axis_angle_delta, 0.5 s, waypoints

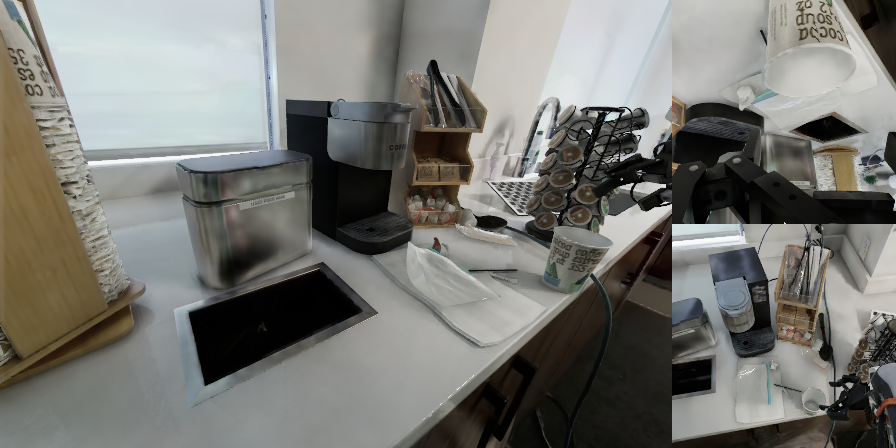R 356 -182 186, 42 61 -67, -77 63 9, 88. Camera 270 487 329, 74 -53 -42, -57 -82 4

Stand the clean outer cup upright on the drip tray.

position: -1.7 -1.0 -3.4; rotation: 0.54 -0.84 0.09 10.7
